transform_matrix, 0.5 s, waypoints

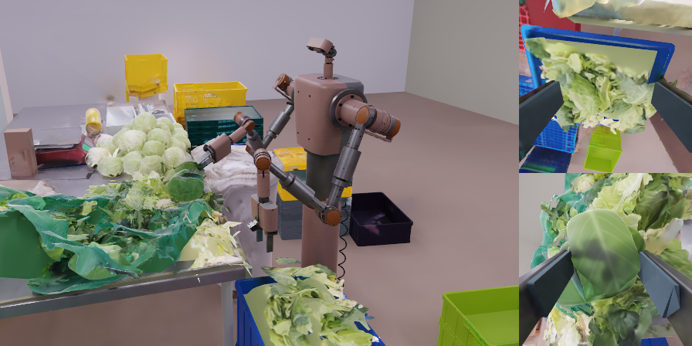R 545 -113 181, 86 19 -47, -22 -70 -68, 57. L 447 428 55, -1 3 -100, 5 -100 -3, 78. Camera 942 1740 825, -32 -88 -34, -94 34 0
right matrix: 0.458 -0.221 0.861 0.545 -0.692 -0.696 0.190 -0.113 0.558 -0.683 -0.471 0.181; gripper: 0.057
left matrix: 0.999 0.047 -0.012 0.447 0.048 -0.999 0.027 0.428 -0.011 -0.027 -1.000 0.055; gripper: 0.078

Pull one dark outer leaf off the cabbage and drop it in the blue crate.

right matrix: 0.603 0.282 0.746 0.466 -0.291 -0.793 0.535 -0.079 0.742 -0.540 -0.396 0.263; gripper: 0.054
